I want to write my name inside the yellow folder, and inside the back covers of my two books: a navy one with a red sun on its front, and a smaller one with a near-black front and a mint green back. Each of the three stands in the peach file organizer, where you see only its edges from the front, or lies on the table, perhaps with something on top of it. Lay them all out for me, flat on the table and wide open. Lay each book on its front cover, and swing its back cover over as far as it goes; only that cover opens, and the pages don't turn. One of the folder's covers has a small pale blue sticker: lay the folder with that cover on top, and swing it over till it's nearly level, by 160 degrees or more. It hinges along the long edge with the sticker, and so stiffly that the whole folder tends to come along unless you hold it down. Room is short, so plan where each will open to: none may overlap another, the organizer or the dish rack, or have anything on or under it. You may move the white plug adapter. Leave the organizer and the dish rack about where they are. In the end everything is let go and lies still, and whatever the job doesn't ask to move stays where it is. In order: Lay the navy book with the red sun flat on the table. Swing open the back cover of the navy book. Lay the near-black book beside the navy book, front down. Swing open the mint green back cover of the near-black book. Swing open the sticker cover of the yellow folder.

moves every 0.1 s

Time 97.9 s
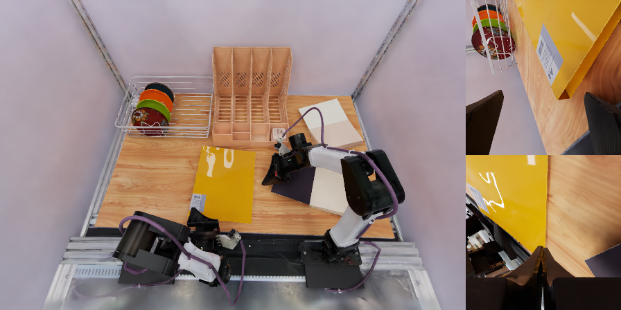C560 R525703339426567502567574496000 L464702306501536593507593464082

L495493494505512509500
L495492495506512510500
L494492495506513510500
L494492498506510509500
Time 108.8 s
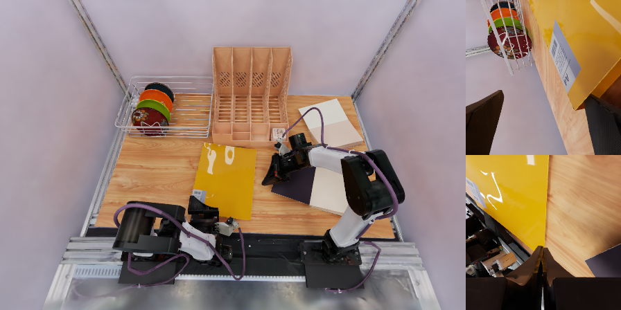C560 R525703339426567502567574496000 L461700317493529595493595470082

L503506499
L503506494498503500500
L504506490498506501500
L504506486498510503500
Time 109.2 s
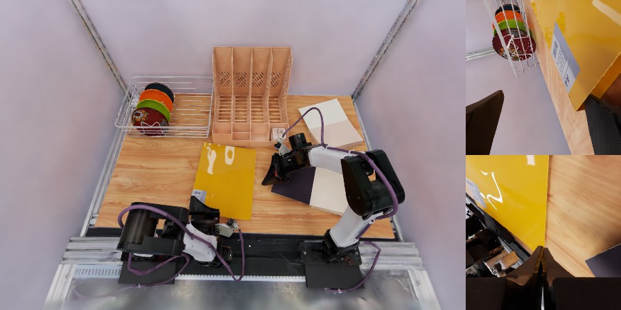C560 R525703339426567502567574496000 L461700316496528596490595472082

L504507483498513504500
L502507487498509503500
L501507488498507502500
L501507489498506502500
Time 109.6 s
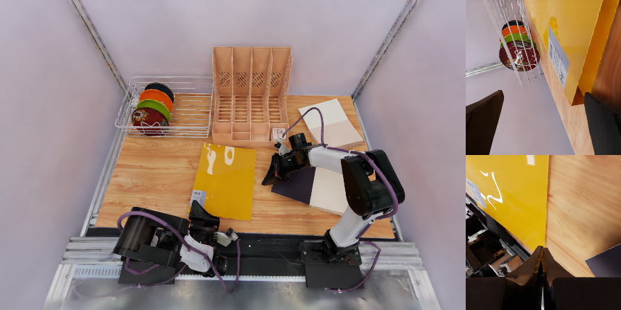C560 R525703339426567502567574496000 L462701313505528596485595473082

L501505489498507502500
L503502487499510504500
L503503484499512506500
L503503481498513508500
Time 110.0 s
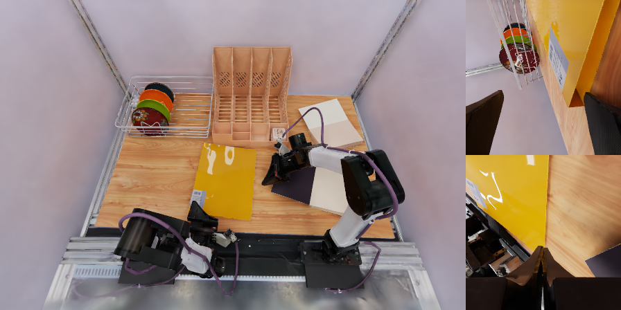C560 R525703339426567502567574496000 L463701313509524597489597477082

L503504481497512510500
L502504482495511511500
L501505482494510512500
L501506482493509512500
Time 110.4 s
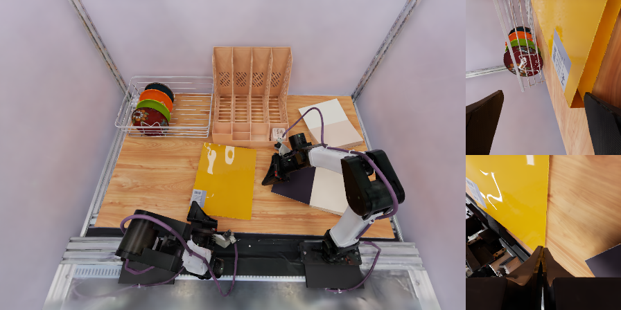C560 R525703339426567502567574496000 L463701313512521597490597480082

L501506482493509512500
L501506482493508513500
L501506482493508513500
L501506481493508513500
L501506481493508513500
L499505484491508510500
L498504487489507507500
L496503489487507505500
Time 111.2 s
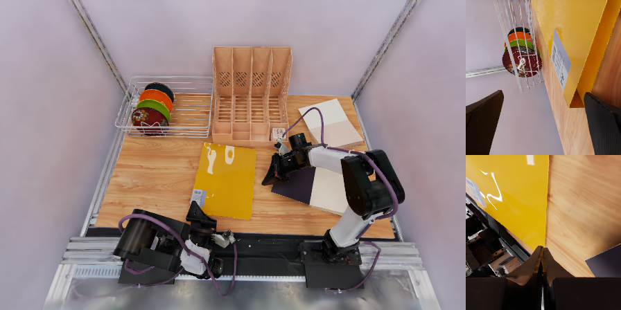C560 R525703339426567502567574496000 L463701313513521597492598480082

L500500500500500500500
L500500500
L508501494
L507500494
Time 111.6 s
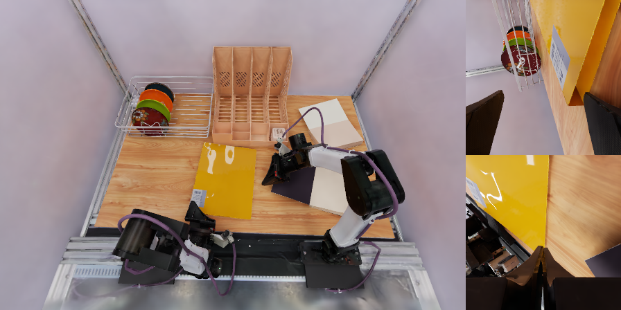C560 R525703339426567502567574496000 L462701313512521597491598480081

L505499495
L504499496
L504500496
L505500496
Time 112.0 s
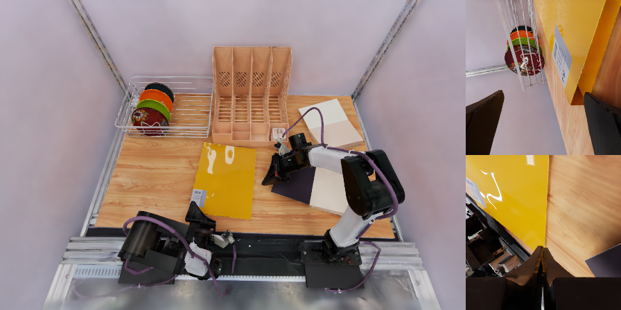C560 R525703339426567502567574496000 L462701313512520597490598481081

L505500496
L506500496
L505499497498501497500
L504497497497500495500
L504495498497499494500
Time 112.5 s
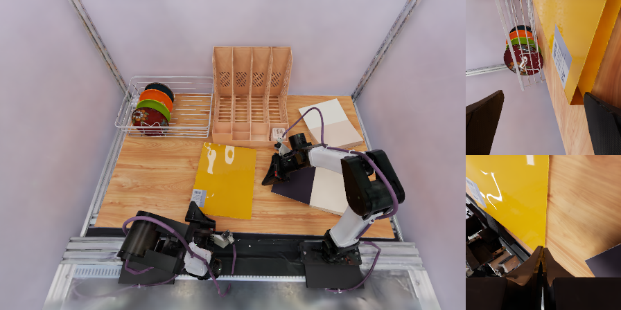C560 R525703339426567502567574496000 L461701313511521597492598480082

L502493499497499493500
L502494500495497493500
L502493500494496493500
L500492501493494495500
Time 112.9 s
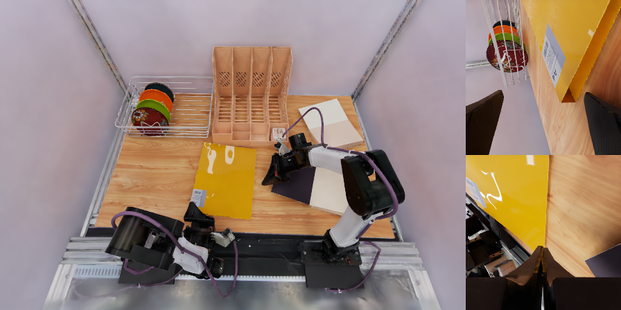C560 R525703339426567502567574496000 L462702312509528595503596471083

L498490503493493499500
L497490504493493501500
L498488504493493502500
L497488504494494503500
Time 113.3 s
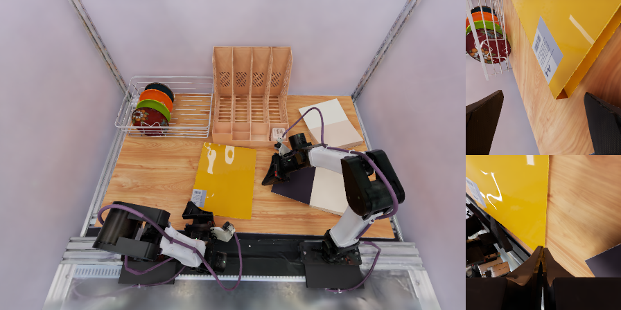C560 R525703339426567502567574496000 L461703312502539592512591461083

L496488504494494503500
L496487504497497504500
L497487504499499505500
L498486503501501506500
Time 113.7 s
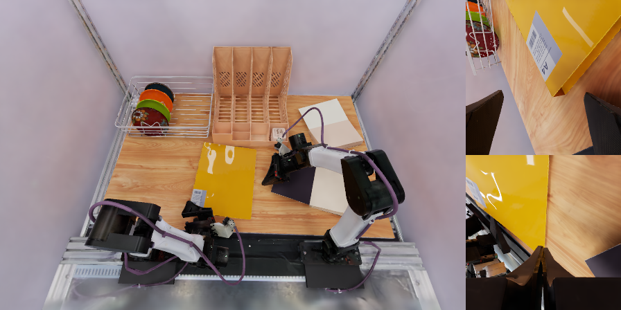C560 R525703339426567502567574496000 L460703312498545589517588456083

L499486504503502507500
L499486504503502506500
L499486504503502506500
L499487504503501505500
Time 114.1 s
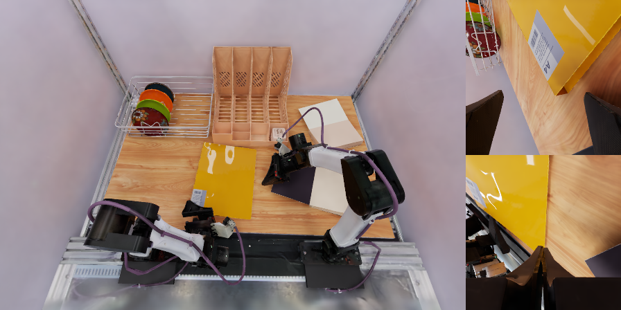C560 R525703339426567502567574496000 L460702312498545589514588456083

L499489504503501504500
L499492503503501503500
L499495503503501502500
L500496502503501500500
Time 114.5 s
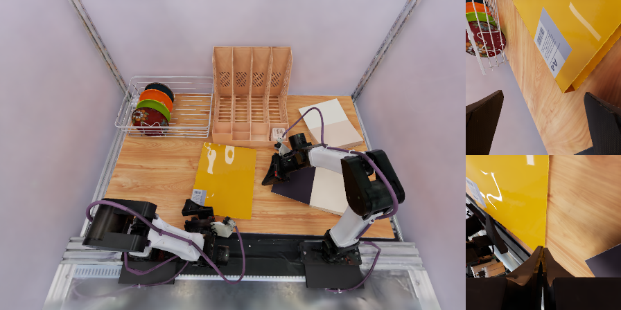C560 R525703339426567502567574496000 L459701313496545589510589456083

L502497502
L502498501
hold
hold
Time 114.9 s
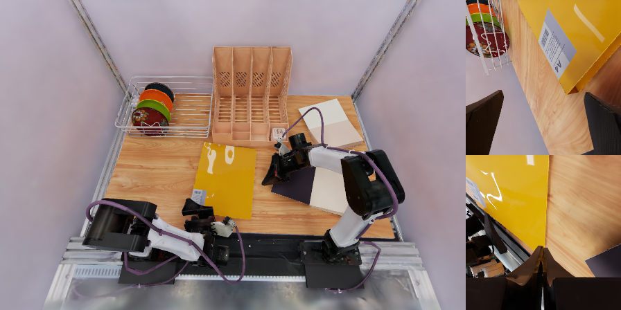C560 R525703339426567502567574496000 L459700313497543590510590458083

hold
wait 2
L499502503501498500500
L498503505503497500500
L498503507503495500500
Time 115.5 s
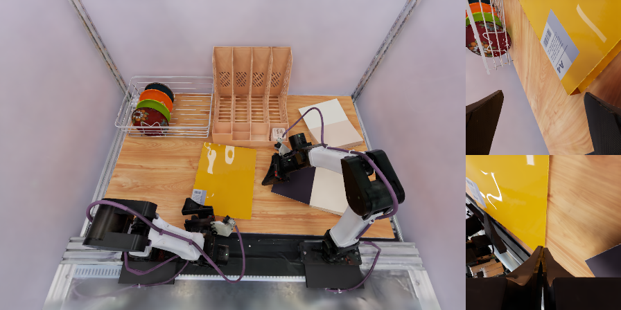C560 R525703339426567502567574496000 L459700314496541591510591459083

L498505508503494500500
L500505509502493500500
L502505508501493499500
L503505508500493499500
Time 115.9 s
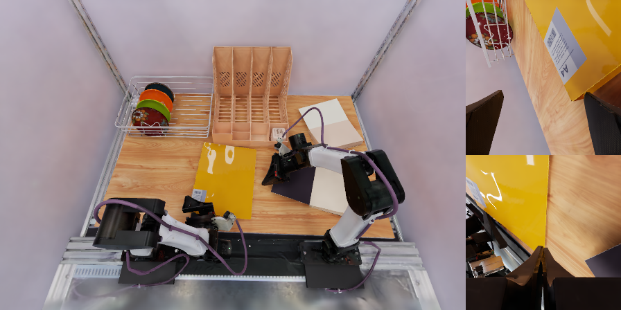C560 R525703339426567502567574496000 L458700316489540591512592462083

L502505507500494499500
L502507505500495499500
L502509502500497499500
L503508500
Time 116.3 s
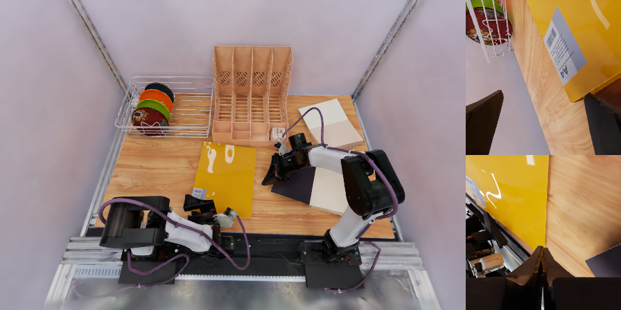C560 R525703339426567502567574496000 L458701318485539591512592462083

L502508500
L502508499500498497500
L502508499500498497500
L502508499499498497500
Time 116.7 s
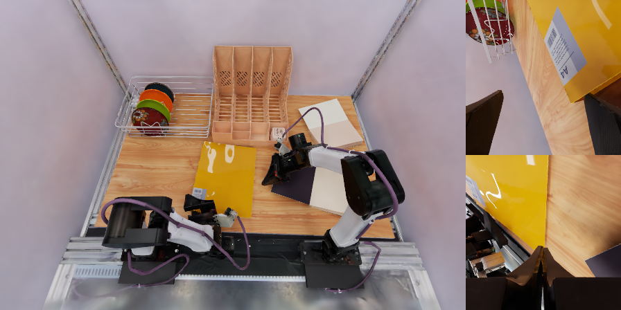C560 R525703339426567502567574496000 L458700318485538591512592463083

L502508499499498497500
L502508499499498497500
L501508499499498497500
L500500500500500500500
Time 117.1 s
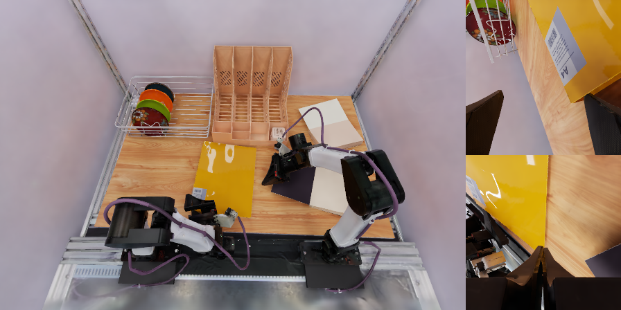C560 R525703339426567502567574496000 L458700318484537592510593464083

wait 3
L500503500499500497500
L499505499498500496500
L499505496497503496500
L499505493497506496500
L499505493497506497500
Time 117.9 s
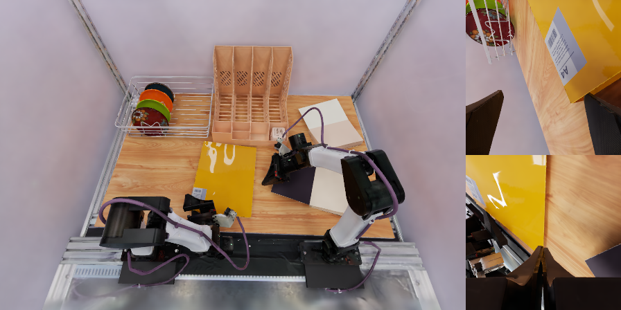C560 R525703339426567502567574496000 L458700318487538592513592464083

L500506491497508499500
L500506489497509501500
L498505490497508502500
L497504489496509503500
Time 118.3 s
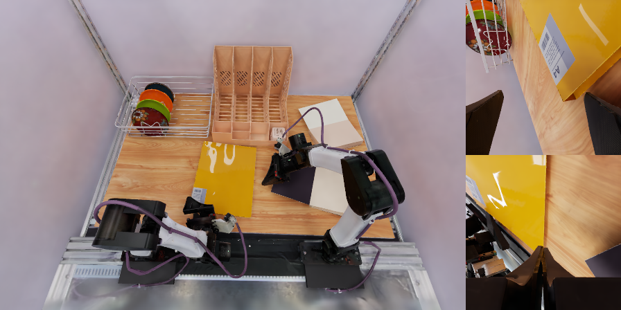C560 R525703339426567502567574496000 L460701316496538592514592463083

L495503490496509504500
L494503491497508504500
L494503490497509505500
L494503490497509505500
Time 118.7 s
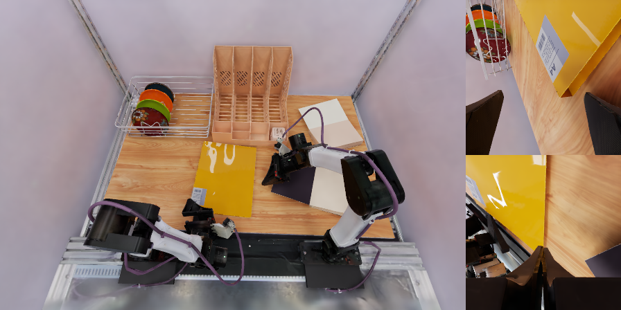C560 R525703339426567502567574496000 L461701313503539592512591461083

L493503491497508506500
L494503491497508505500
L494503490498509506500
L492503491498508506500
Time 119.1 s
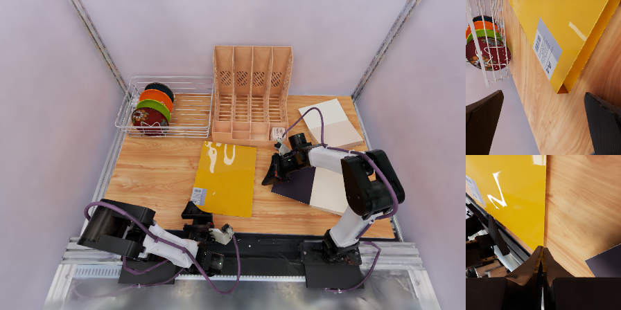C560 R525703339426567502567574496000 L461701311510539591509591460083

L492503491498508506500
L491502492498508506500
L490502493498507506500
L490502496498505506500
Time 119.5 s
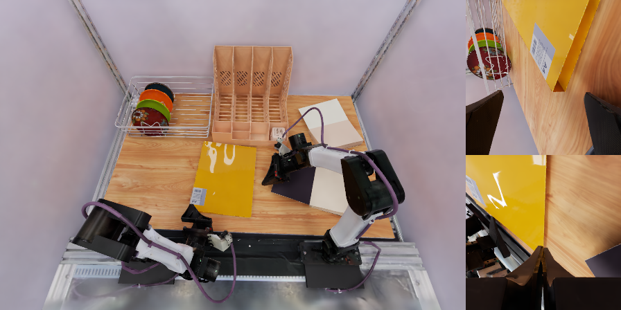C560 R525703339426567502567574496000 L462701308517540590507591459083

L489502498499502507500
L488503500499501507500
L489503500499501507500
L489503500499502507500
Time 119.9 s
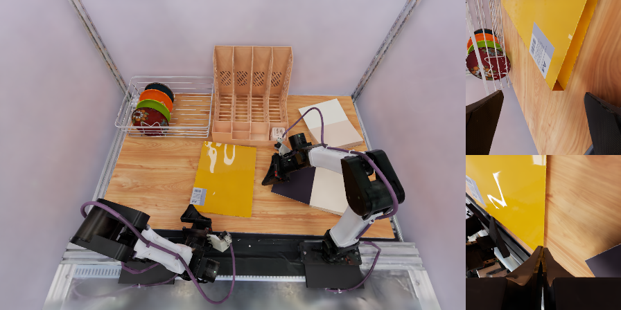C560 R525703339426567502567574496000 L462702308518540590506591458083

L490502500499501507500
L493501500500501505500
L497499500500501503500
hold
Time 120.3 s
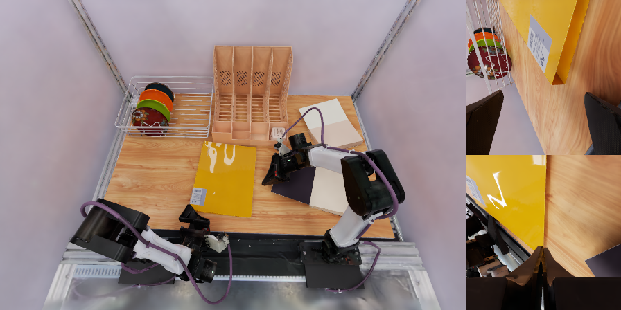C560 R525703339426567502567574496000 L459702308516542589502591458083

hold
hold
hold
hold
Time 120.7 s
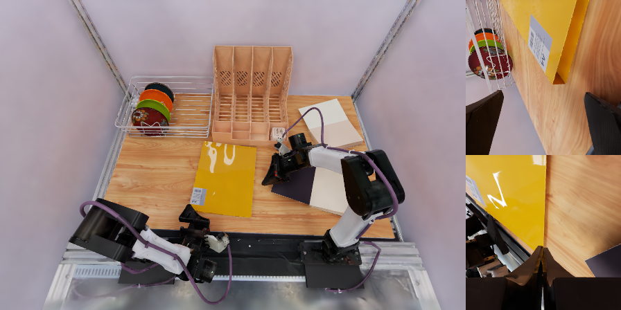C560 R525703339426567502567574496000 L459702308516542589501591458083

L501498502
L501497505501500499500
L501495507502499499500
L502495509504500499500
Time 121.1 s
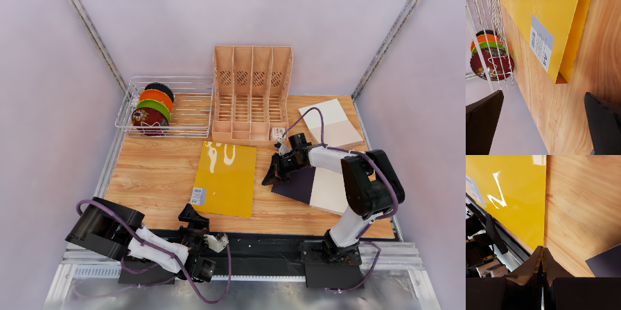C560 R525703339426567502567574496000 L459701309517542589499590457083

L504495510506500499500
L504495510507501498500
L506494511509502497500
L507494512511503497500
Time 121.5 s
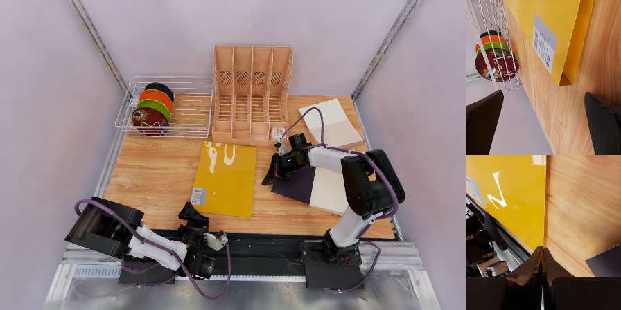C560 R525703339426567502567574496000 L458702311517540590495592460083

L508494511510503497500
L509494511511503497500
L510493511511504496500
L509493510511503496500
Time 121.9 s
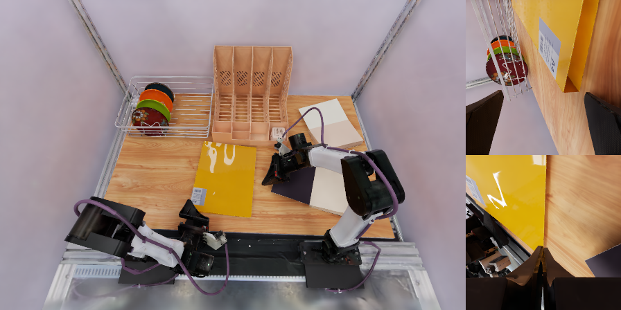C560 R525703339426567502567574496000 L458702313520534592490594467083

L509492507509501495500
L511491504507500494500
L509492503505499494500
L506493503504498495500
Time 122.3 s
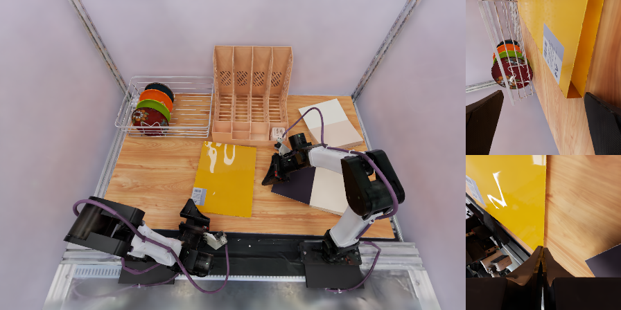C560 R525703339426567502567574496000 L459701314523531592491595470083

L504494503504498495500
L504494503504498496500
L503496502503499497500
L503498501
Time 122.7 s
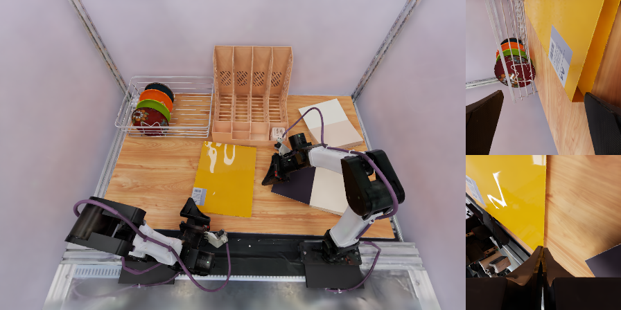C560 R525703339426567502567574496000 L460700315522527594494596473083

L502499500
hold
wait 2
L501501501499499500500
L501501502499497501500
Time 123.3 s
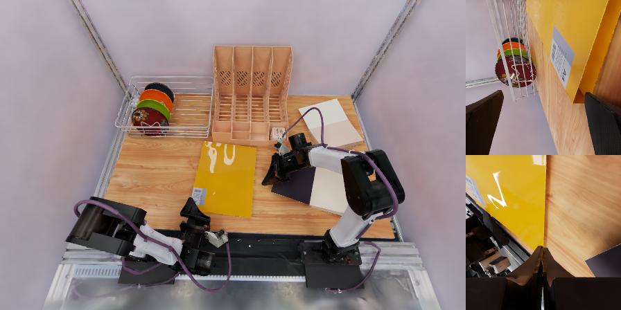C560 R525703339426567502567574496000 L460700315522526594495596474083

L501501503499496501500
L502501503499496501500
L501501504499496501500
L500501504499496501500
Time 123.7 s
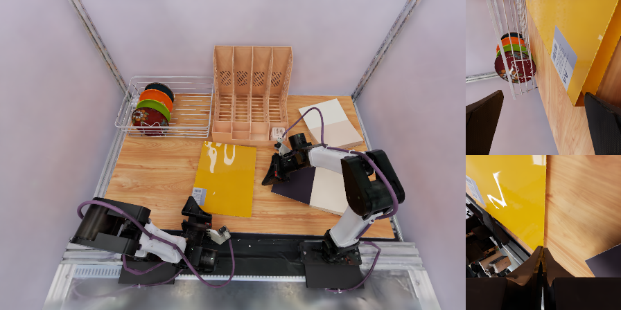C560 R525703339426567502567574496000 L460700316517526595495596474083

L501502504499496501500
L502502503499496501500
L502502503499496501500
L502502503499496501500
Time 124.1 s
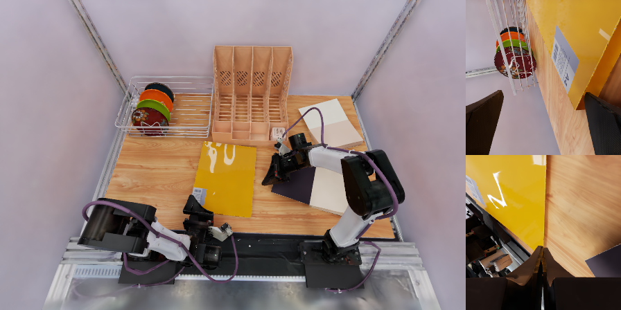C560 R525703339426567502567574496000 L461700318512526596495596474083

L500501502499497501500
hold
hold
hold
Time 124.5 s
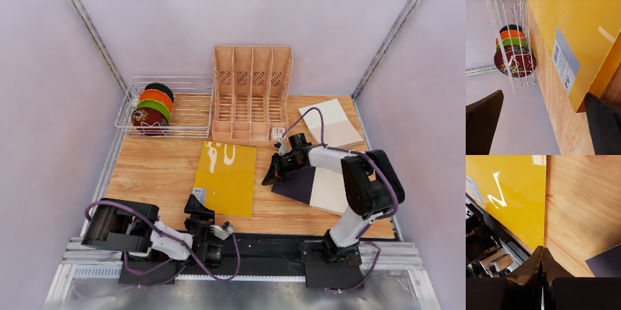C560 R525703339426567502567574496000 L461700318511526596496596474083

hold
hold
hold
hold
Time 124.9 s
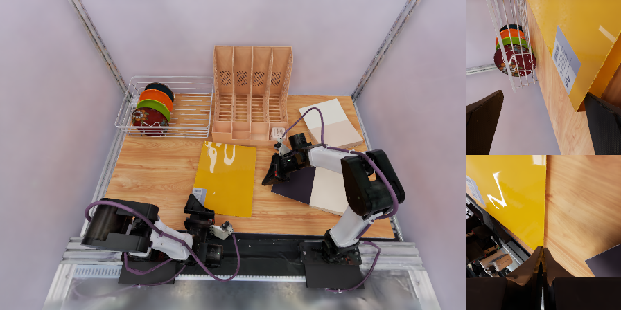C560 R525703339426567502567574496000 L461700318510526596496596474083

hold
hold
hold
hold
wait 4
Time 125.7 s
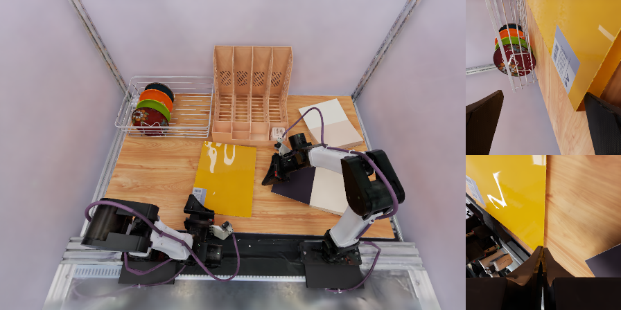C560 R525703339426567502567574496000 L461700318510527596496596474083

hold
L500502502499498498500
L500502503499497497500
L499504503499497496500
L499505502499498496500
L498506500498498494500
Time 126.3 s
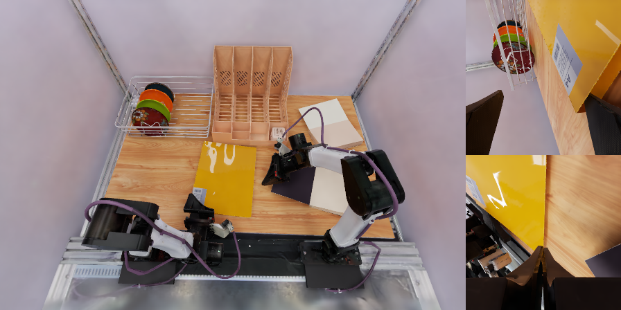C560 R525703339426567502567574496000 L460700319508527596497596473083

L497507500498498492500
L496507500497496487500
L494506500496495483500
L492506501495494480500
L491507501494493478500
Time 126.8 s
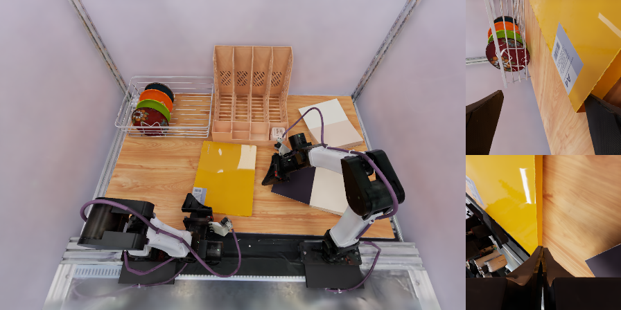C560 R525703339426567502567574496000 L459700319507527596507596472083

L490507500494493478500
L490508500495493479500
L489508499495493479500
L489509499495492480500
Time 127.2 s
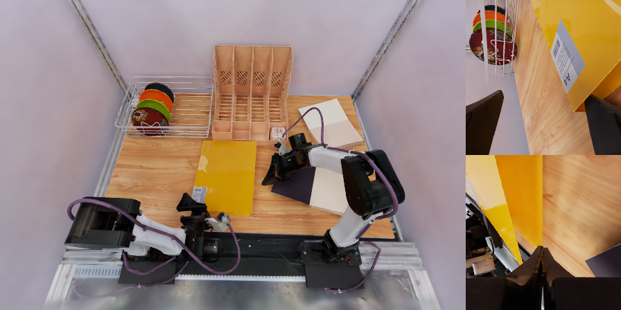C560 R525703339426567502567574496000 L458700320507529596525592471083

L488509499494492480500
L488509500494492480500
L487510499494492480500
L487510499495492481500
